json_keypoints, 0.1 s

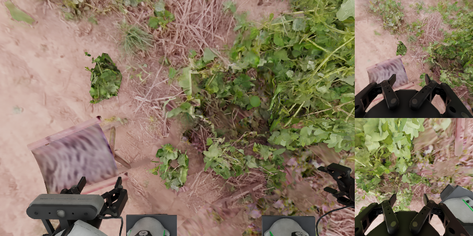R 279 -372 285, 7 30 -95, -92 -35 -18, 84. L 344 353 532, 47 1 -88, -1 -100 -1, 89. Camera 487 145 1055, 3 3 -100, -1 -100 -3
{"right": {"points": [270.5, -409.0, 398.6, 327.2, -354.4, 294.1, 231.5, -390.5, 275.1]}, "left": {"points": [288.1, 352.0, 638.1, 343.5, 298.1, 531.3, 344.9, 407.4, 532.8]}}

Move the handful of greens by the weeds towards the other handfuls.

{"right": {"points": [269.0, -415.7, 356.4, 326.2, -366.5, 249.5, 225.1, -388.3, 236.2]}}
